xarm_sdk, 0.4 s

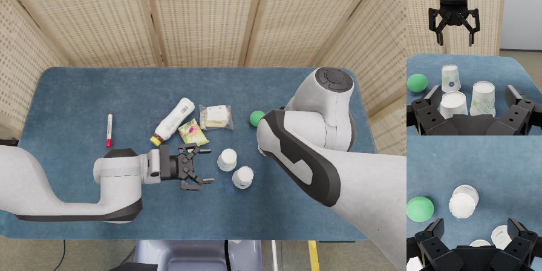R 516 -245 167, 1 0 -100, -99 -16 -1, 85. L 421 -26 150, 16 -97 -18, -99 -17 1, 85. Camera 236 -17 862, 37 3 -93, 7 -100 0
right.set_servo_cartesian([516.1, -245.1, 167.2, -179.6, -0.2, -80.7])
right.set_gripper_position(850)
left.set_servo_cartesian([420.8, -26.4, 150.0, 176.5, -79.8, -76.8])
left.set_gripper_position(847)

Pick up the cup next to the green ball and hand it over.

right.set_servo_cartesian([542.4, -243.0, 126.6, -180.0, 0.1, -79.1])
left.set_servo_cartesian([428.9, -29.8, 155.6, 180.7, -83.1, -79.9])
left.set_gripper_position(850)
